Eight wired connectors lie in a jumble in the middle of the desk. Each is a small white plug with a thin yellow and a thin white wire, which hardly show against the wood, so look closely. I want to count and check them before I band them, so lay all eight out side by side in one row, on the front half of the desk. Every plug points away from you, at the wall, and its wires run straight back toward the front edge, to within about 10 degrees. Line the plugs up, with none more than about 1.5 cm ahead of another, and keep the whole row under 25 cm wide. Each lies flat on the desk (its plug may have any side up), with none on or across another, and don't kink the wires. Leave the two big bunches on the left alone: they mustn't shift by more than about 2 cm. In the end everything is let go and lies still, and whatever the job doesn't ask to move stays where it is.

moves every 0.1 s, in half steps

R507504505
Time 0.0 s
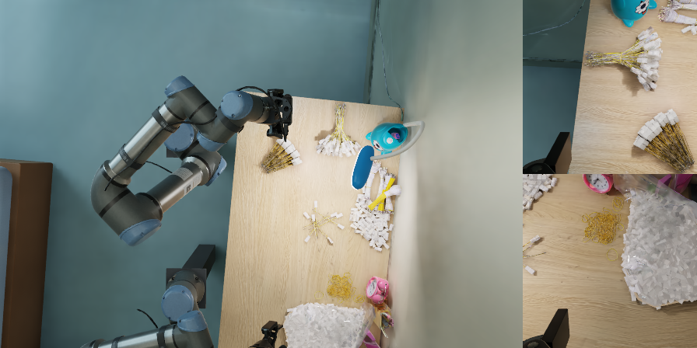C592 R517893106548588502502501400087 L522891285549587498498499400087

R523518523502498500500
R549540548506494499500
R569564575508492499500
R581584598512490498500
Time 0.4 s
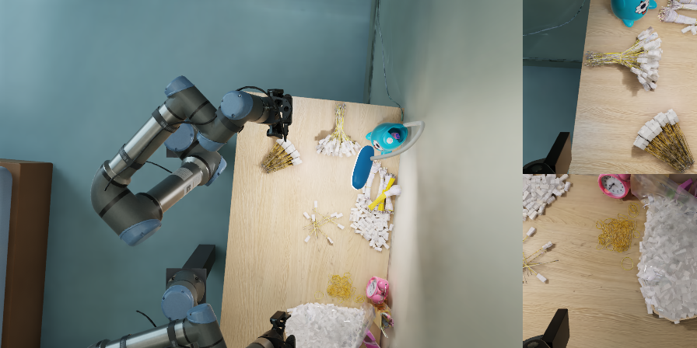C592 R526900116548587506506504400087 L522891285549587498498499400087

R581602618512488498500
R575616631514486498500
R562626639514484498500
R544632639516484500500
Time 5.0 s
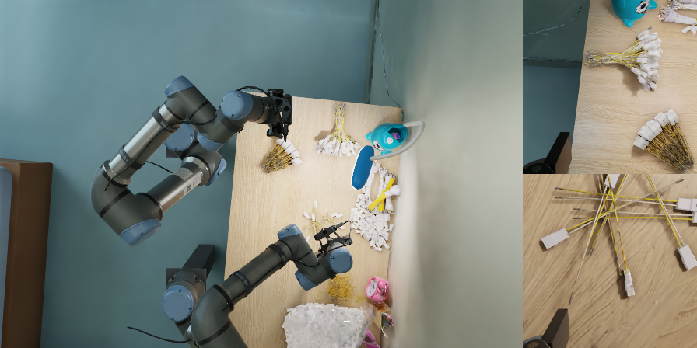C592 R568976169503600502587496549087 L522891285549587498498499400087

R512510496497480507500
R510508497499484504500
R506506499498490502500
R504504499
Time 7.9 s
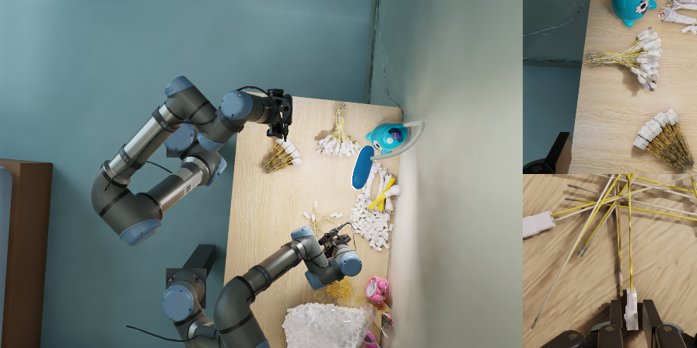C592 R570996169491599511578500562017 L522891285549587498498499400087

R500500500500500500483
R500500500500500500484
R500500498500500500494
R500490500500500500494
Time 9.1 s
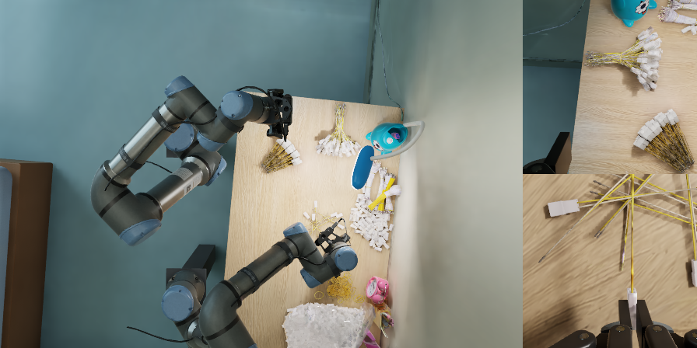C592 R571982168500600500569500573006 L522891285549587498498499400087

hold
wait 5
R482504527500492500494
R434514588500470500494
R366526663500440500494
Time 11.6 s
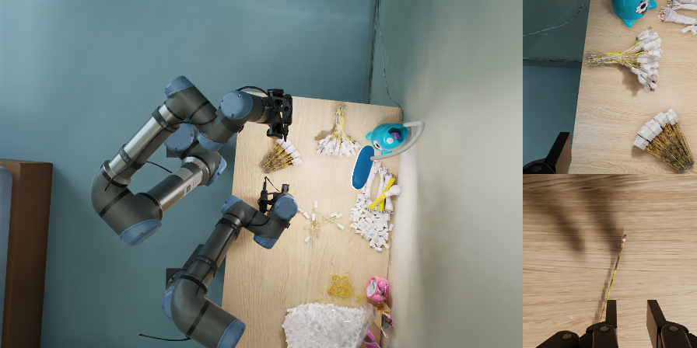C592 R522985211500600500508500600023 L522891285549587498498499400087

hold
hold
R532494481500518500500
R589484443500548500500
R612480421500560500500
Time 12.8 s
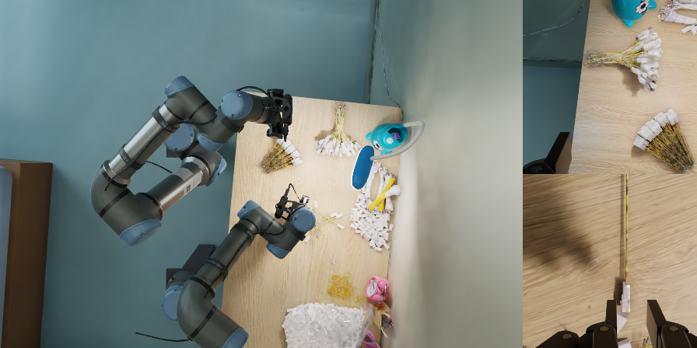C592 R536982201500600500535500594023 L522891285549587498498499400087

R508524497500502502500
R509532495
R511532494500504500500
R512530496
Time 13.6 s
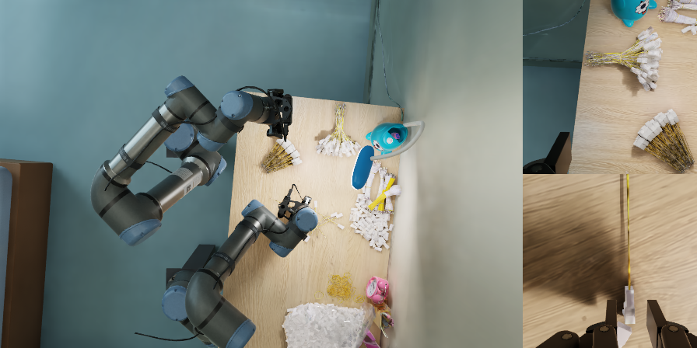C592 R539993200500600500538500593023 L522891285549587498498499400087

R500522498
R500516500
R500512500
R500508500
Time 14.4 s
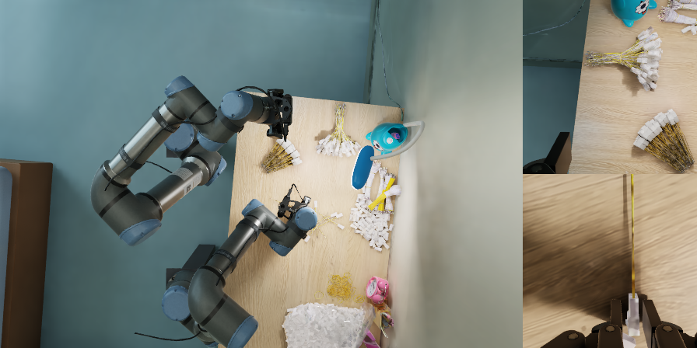C592 R539996200500600500538500593016 L522891285549587498498499400087

hold
hold
hold
hold
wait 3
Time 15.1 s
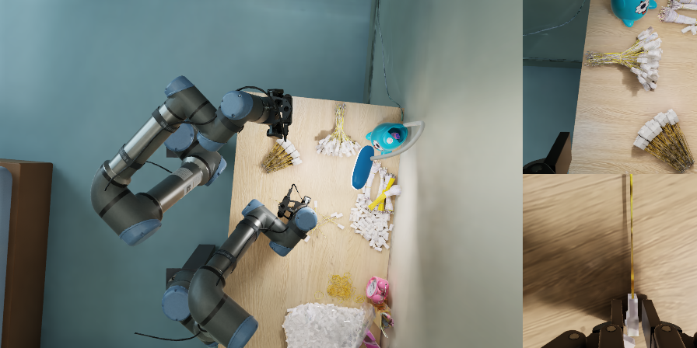C592 R539996200500600500538500593016 L522891285549587498498499400087

R502500500500500500484
R502500500500500500484
R500500500500500500484
R498500500500500500493
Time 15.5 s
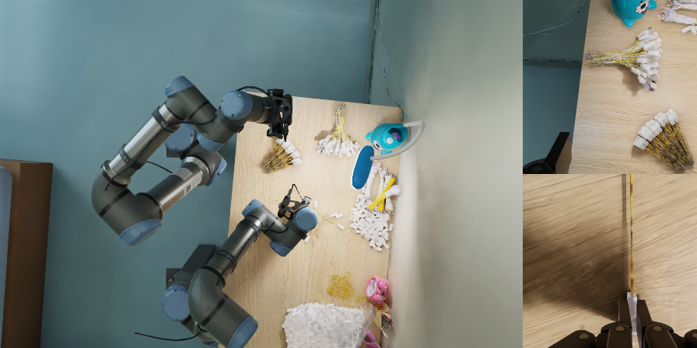C592 R539996200500600500538500593006 L522891285549587498498499400087

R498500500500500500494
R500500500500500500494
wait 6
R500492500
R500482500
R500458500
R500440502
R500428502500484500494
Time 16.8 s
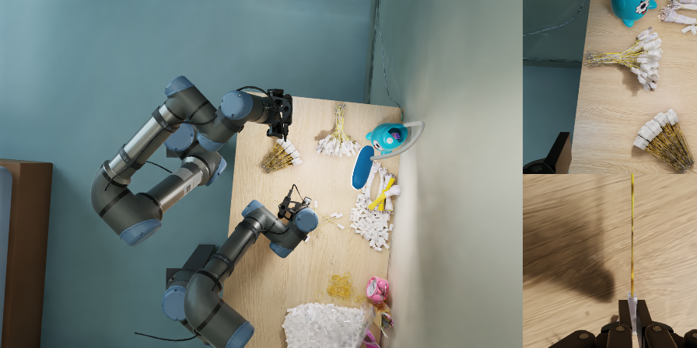C592 R539989200500600500537500593003 L522891285549587498498499400087

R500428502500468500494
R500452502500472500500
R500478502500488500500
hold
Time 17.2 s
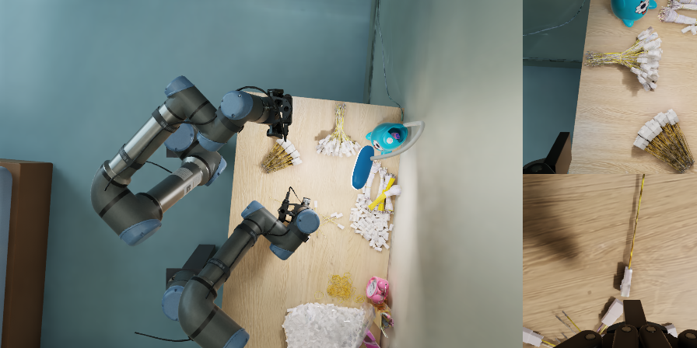C592 R539981200500600500525500597000 L522891285549587498498499400087

R500500500
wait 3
R500510500500504500523
R500520500500510500523
R502528498500514500523
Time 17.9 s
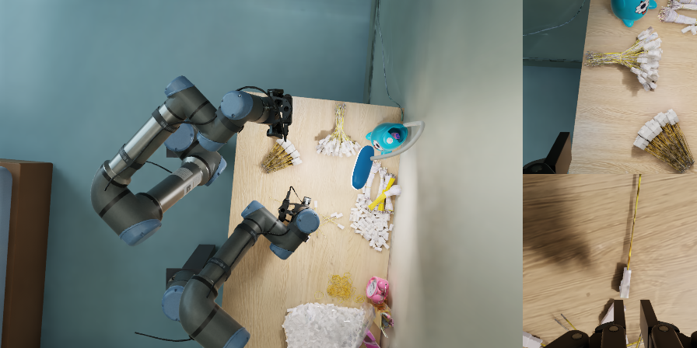C592 R539983200500600500528500596018 L522891285549587498498499400087

R500530498500514500510
R499530496500514500500
R499530496500514500500
R499520496500510500500
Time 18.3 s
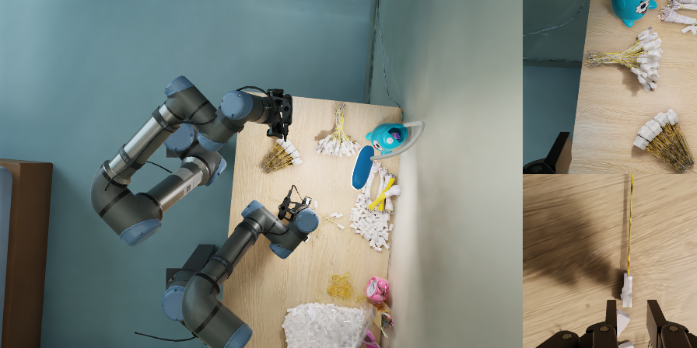C592 R539988200500600500536500593023 L522891285549587498498499400087

R502520498500508500500
R502520498500510500500
R502520498498510500500
R499518496
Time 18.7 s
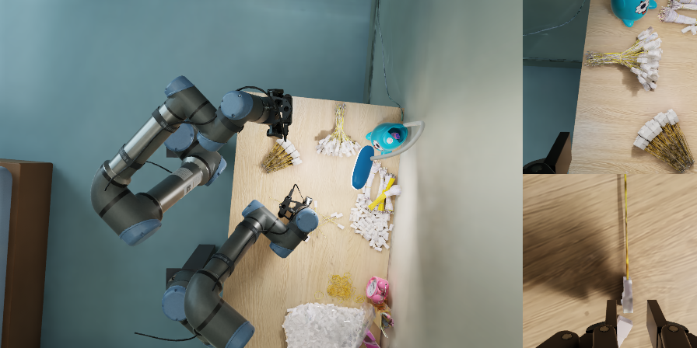C592 R539991200500600500541500591023 L522891285549587498498499400087

R499518496
R500518500
R500514498
R500514498
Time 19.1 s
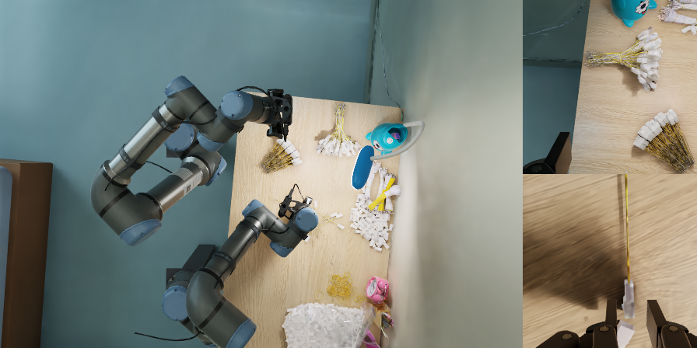C592 R540993200500600500542500591023 L522891285549587498498499400087

R498514498
R498516498
R498510498
R500510498
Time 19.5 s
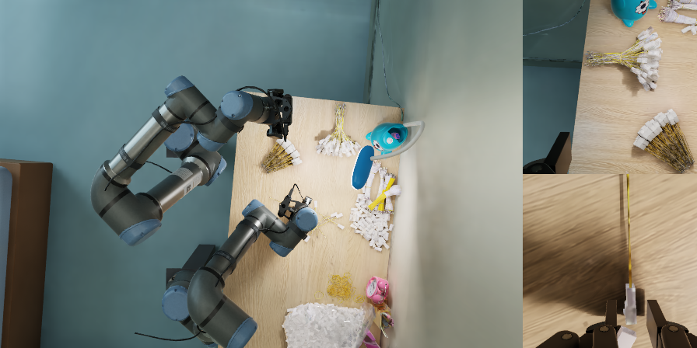C592 R539995199500600500542500591023 L522891285549587498498499400087

R500510498
R500510498
R500506498
hold
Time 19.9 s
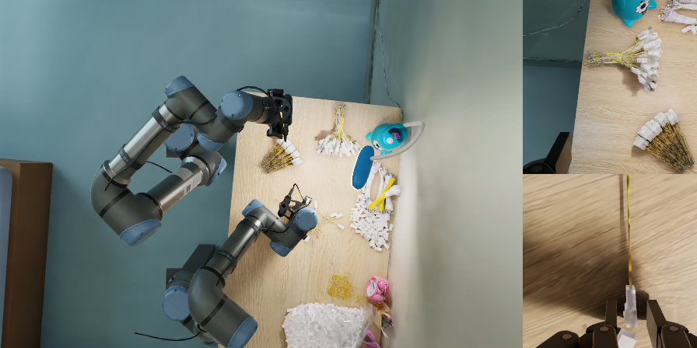C592 R539996199500600500542500591023 L522891285549587498498499400087

R500504498500500500493
R500502500500500500493
R500502500500500500493
hold
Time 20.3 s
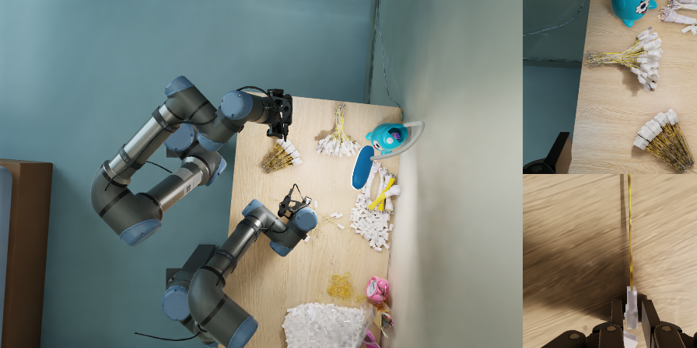C592 R539996199500600500541500591016 L522891285549587498498499400087

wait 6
R500500500500500500492
R500500500500500500492
R500500500500500500492
hold
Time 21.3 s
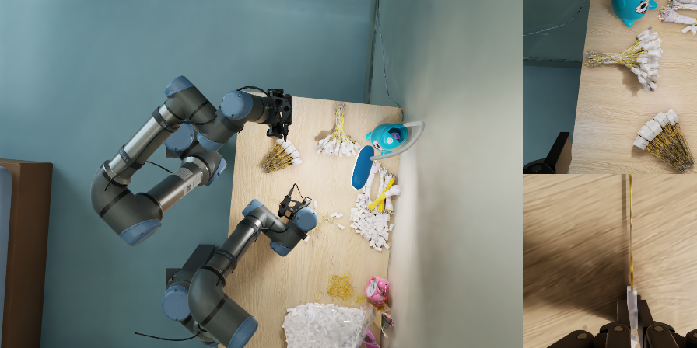C592 R539996199500600500541500591008 L522891285549587498498499400087

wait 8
R500494500
R500488500
R500482500
R500478500
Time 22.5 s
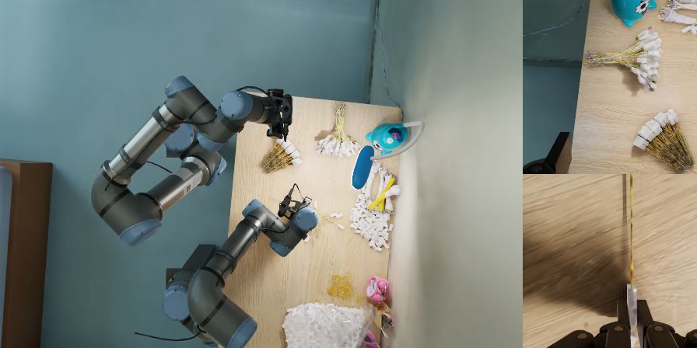C592 R539995199500600499541501591008 L522891285549587498498499400087

R500484500
R500490500
R500496500
R500496500
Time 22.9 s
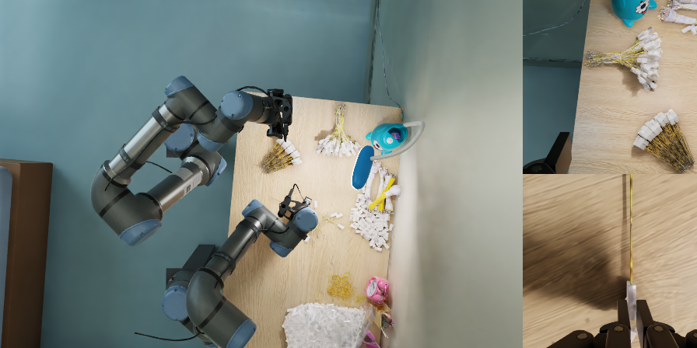C592 R539993199500600500541500591008 L522891285549587498498499400087

hold
hold
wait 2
R500506500500500500508
R500510500500500500508
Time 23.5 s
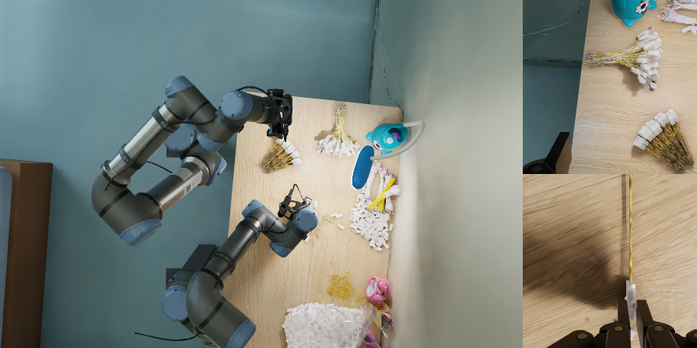C592 R539993199500600500541500591008 L522891285549587498498499400087

R500512500500500500508
R498514498
R498514498
R500514498
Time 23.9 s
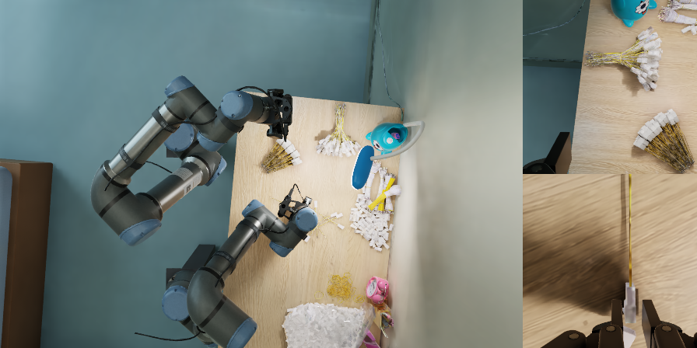C592 R539994199500600500541500591016 L522891285549587498498499400087

R500512498
R500510498
R498508500
R498506498500498500487
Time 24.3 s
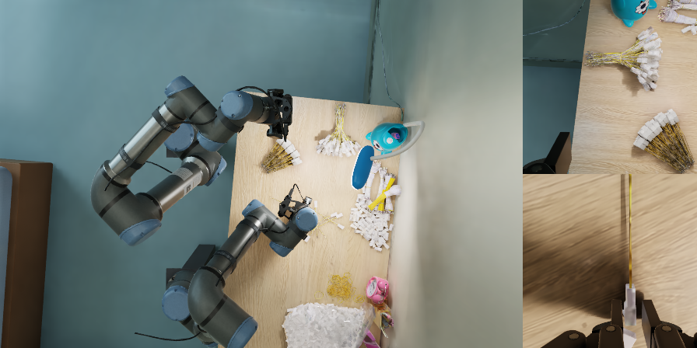C592 R540996199500600500542500591016 L522891285549587498498499400087

R498506498500498500487
R498504498500500500488
hold
hold
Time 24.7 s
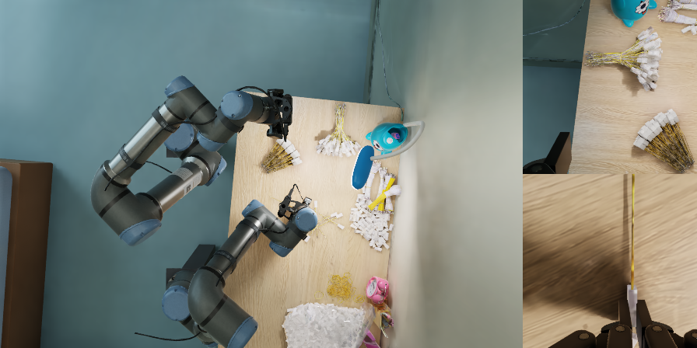C592 R539996199500600500542500591006 L522891285549587498498499400087

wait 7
R500496500
R500490500
R500482500
R502476502
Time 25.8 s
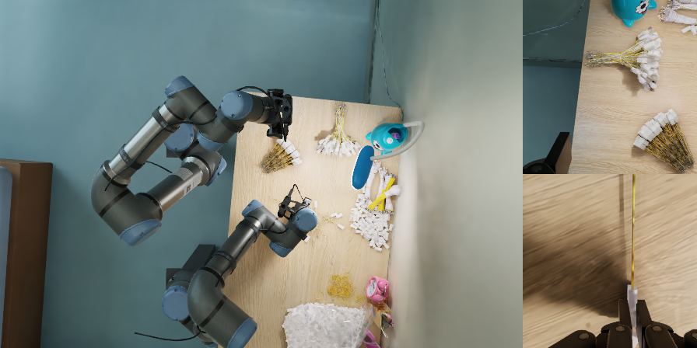C592 R539995199500600500541500591006 L522891285549587498498499400087

R502482502
R502490502
R502494502
R502496502
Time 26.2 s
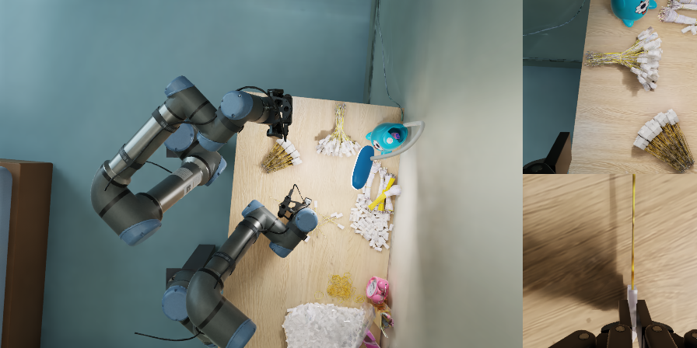C592 R539993199500600500541500591006 L522891285549587498498499400087

R500496502
hold
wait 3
R491500507500494500500
R480500515500488500500
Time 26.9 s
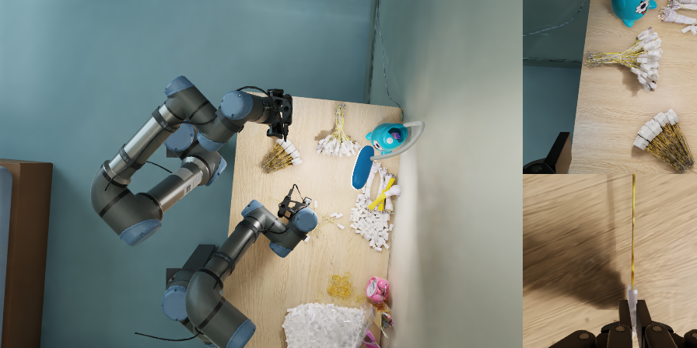C592 R539993200500600500540500592006 L522891285549587498498499400087

R473500520500484500500
R476502514500486502500
R478502513500488500500
R474502514500486500500
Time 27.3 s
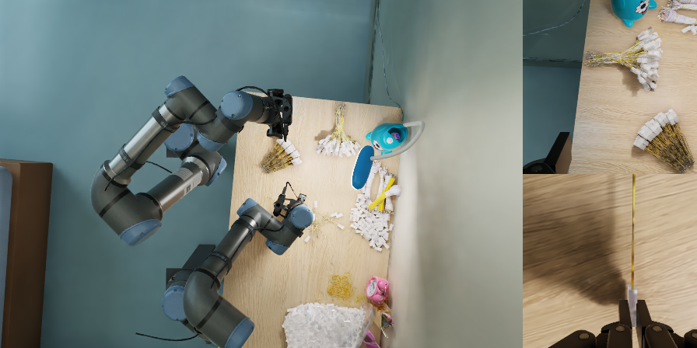C592 R534993203500600500532500595006 L522891285549587498498499400087

R470502518500484500500
R472502518500484500500
R480504513500490500500
R479504511500490500500
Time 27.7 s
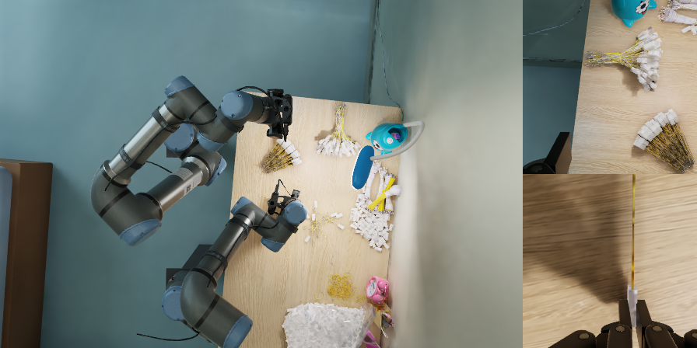C592 R530993206500600500524500597006 L522891285549587498498499400087

R477504511498488500500
R472504516498484500500
R472504516500486500500
R476506514500486502500
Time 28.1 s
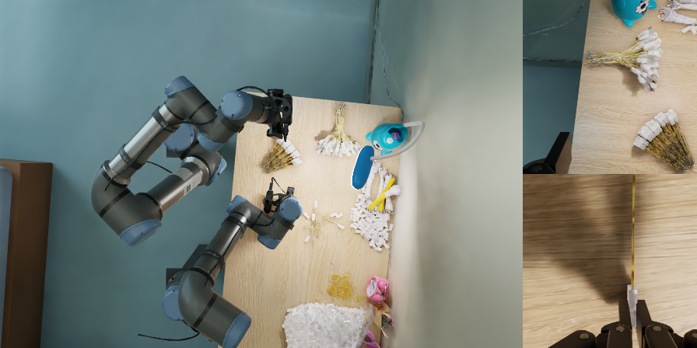C592 R526993209500600500516500599006 L522891285549587498498499400087

R478508513500488502500
R480508513500488500500
R485512508500492500500
R488516504
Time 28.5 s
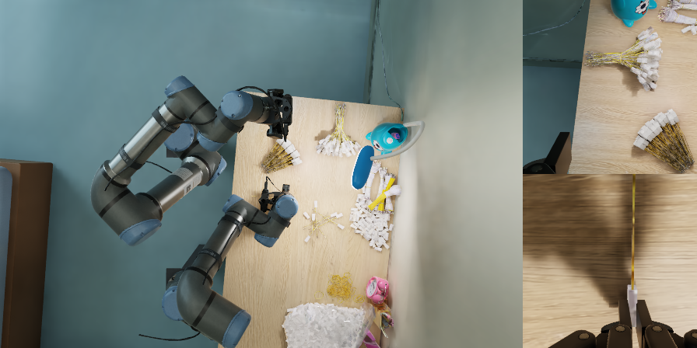C592 R523994211500600501509499600006 L522891285549587498498499400087

R496512501498498500516
R496510499498500500516
R497506496498500500516
R498504498500500500505
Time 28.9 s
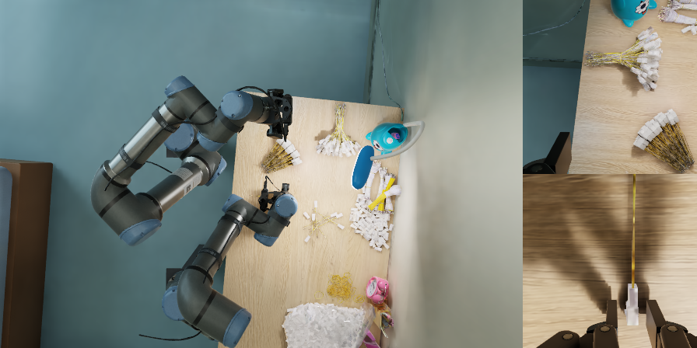C592 R522995211500600500509500600022 L522891285549587498498499400087

R498496498
R500486498
R500462498
R500446500
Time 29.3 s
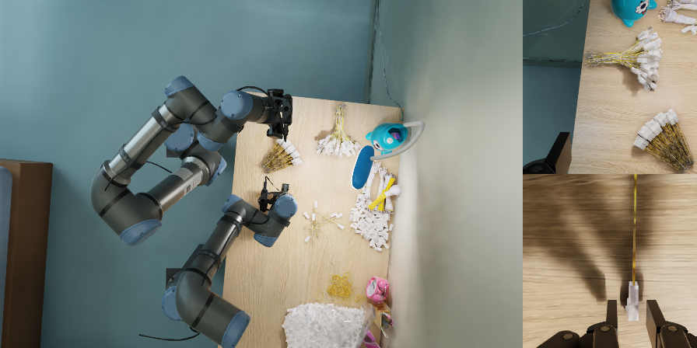C592 R522992211500600500509500600022 L522891285549587498498499400087

R500458500500454500500
R500482500500406500500
R502498500500370500500
R502500500500370500500
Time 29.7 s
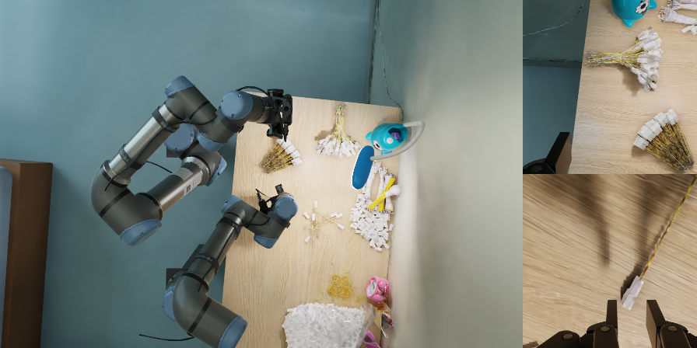C592 R522988211500600500463500593022 L522891285549587498498499400087

R502500500500372500500
R500500500500370500500
R502500500500418500500
R502500500500464500500
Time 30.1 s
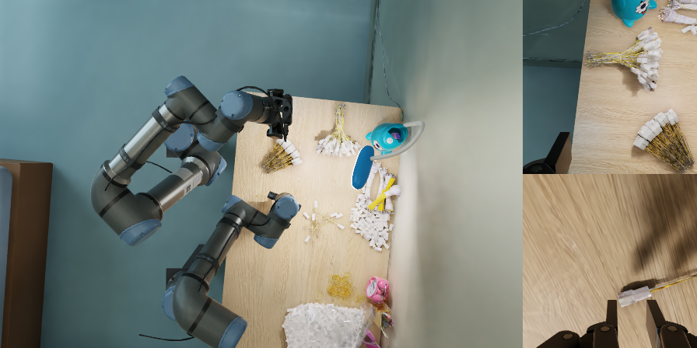C592 R522988211500600500409500541022 L522891285549587498498499400087

hold
hold
hold
R506500497500498500500
R517498492500490500500
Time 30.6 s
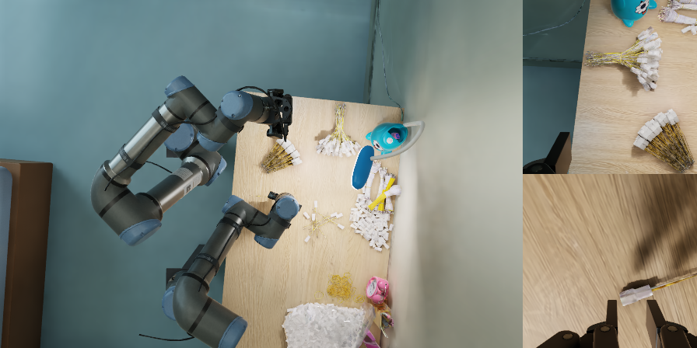C592 R523988211500600500409500541022 L522891285549587498498499400087

R532494483500482500500
R549490473498472500500
R562488465498466500500
R573486457500460500500
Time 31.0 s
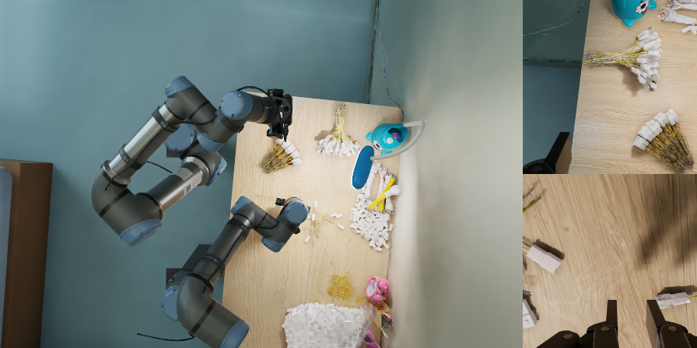C592 R532986206500600500403500524022 L522891285549587498498499400087

R576486453500458500500
R576484449500458500500
R571484447500458500500
R565486448500462500500
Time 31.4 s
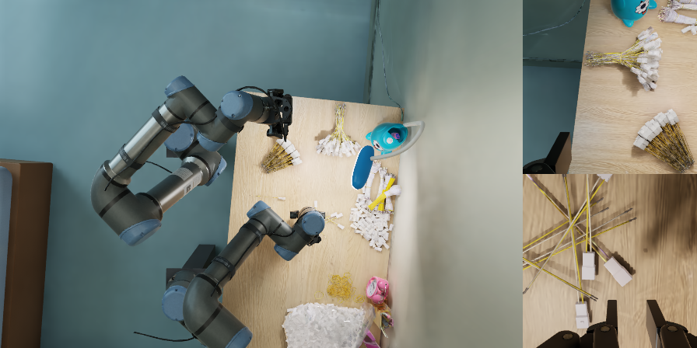C592 R545983197500600500400500498022 L522891285549587498498499400087

R556488454500466500500
R543492464500476500500
R527496476500484500500
R512498488500494502500
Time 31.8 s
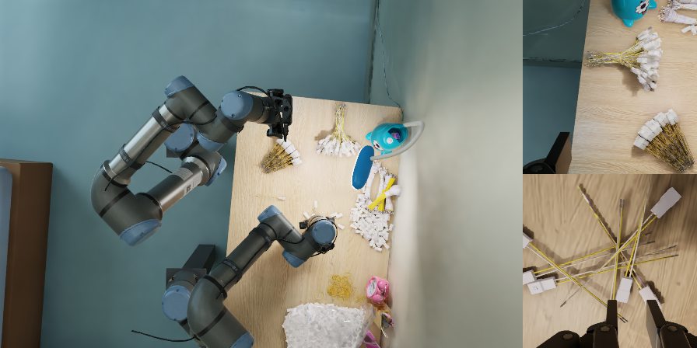C592 R552981191500600500401501484022 L522891285549587498498499400087

hold
hold
hold
hold
R498512502496506501495
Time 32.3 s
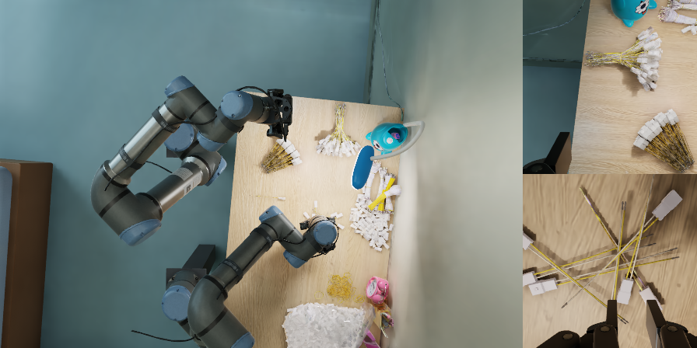C592 R552981191500600500401500484022 L522891285549587498498499400087

R500520502494514499495
R500518502496512499495
R500516502496512499500
R498518502496512501500
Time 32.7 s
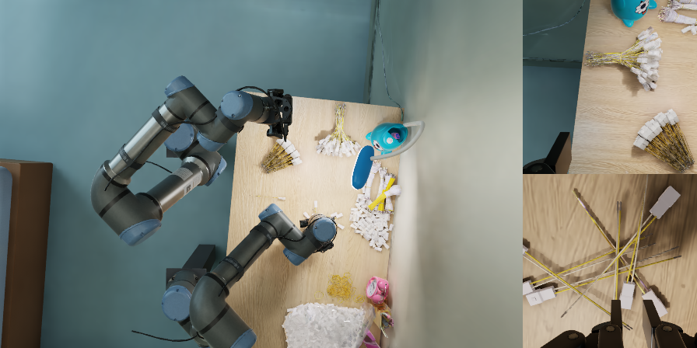C592 R552984191500600497400500491017 L522891285549587498498499400087

R500520502496514501500
R503514504496512501500
R501514504496510499500
R501514504496510499500
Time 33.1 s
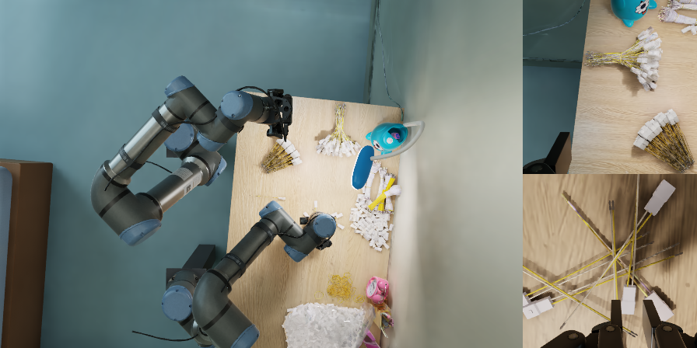C592 R553987192500600495400500499017 L522891285549587498498499400087

R500514502498510500500
R500512500498508500500
R500510502498508500500
R500508500498506500500
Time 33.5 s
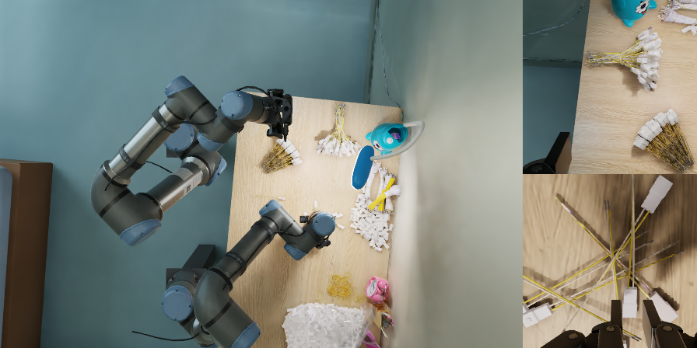C592 R553989192499600493400500504017 L522891285549587498498499400087

R498510502496508501500
R500508502498506500500
R500508502498506498500
R500506500
